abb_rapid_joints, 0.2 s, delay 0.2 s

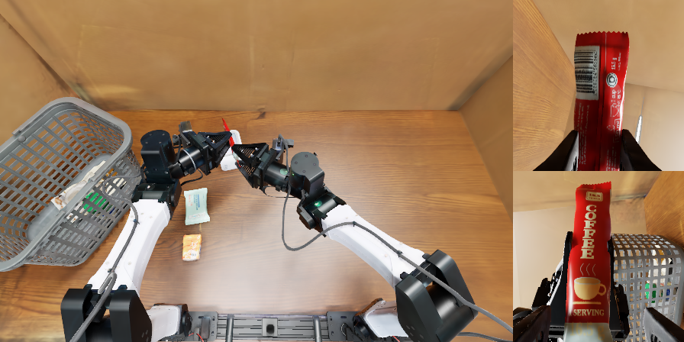R joints 34 93 59 28 -26 92, 373 86 293, 50 86 -7, -12 -1 -99, 61. L joints -1 84 59 9 46 -83, 422 117 294, 65 -73 -19, 18 -9 98, 25. Camera 31 38 858, 47 1 -88, 0 -100 -1
T_ROB_R: MoveAbsJ [33.5,92.5,58.7,28.1,-25.9,91.8], vmax, fine, tool0;
T_ROB_R: g_MoveTo 61.1;
T_ROB_L: MoveAbsJ [-1.2,83.9,59.3,8.8,45.7,-82.6], vmax, fine, tool0;
T_ROB_L: g_MoveTo 25.0;

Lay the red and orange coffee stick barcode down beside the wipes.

T_ROB_R: MoveAbsJ [33.9,94.5,60.5,29.3,-24.9,92.1], vmax, fine, tool0;
T_ROB_R: g_MoveTo 52.1;
T_ROB_L: MoveAbsJ [-1.2,83.9,59.3,8.8,45.7,-82.5], vmax, fine, tool0;
T_ROB_L: g_MoveTo 22.3;
